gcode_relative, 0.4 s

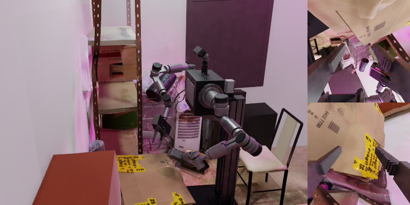R 337 180 169, 37 74 -57, 56 31 77, 60. L 235 293 114, 16 -80 -57, 89 -14 44, 48. Camera 527 1773 1033, -10 -93 -34, -99 11 0

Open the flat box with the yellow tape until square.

T1 G91 G1 X18.8 Y-3.4 Z-8.5 A2.3 B-4.0 C-0.6 S26.6
T2 G91 G1 X0.5 Y0.3 Z0.3 A0.0 B0.1 C0.1 S45.9
